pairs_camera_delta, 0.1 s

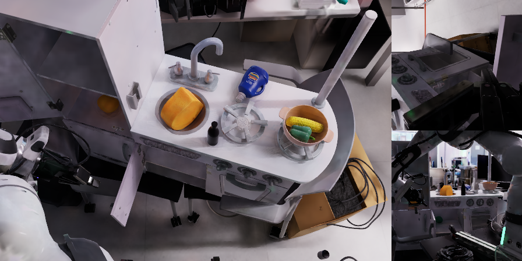R -279 147 952, 76 42 50, -62 23 75, 0. Camera 904, 0 -45 -89

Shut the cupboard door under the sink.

position x=+0 y=+33 z=+76 rotation rx=-4.0 ry=+0.6 rz=-3.9 grip=+1
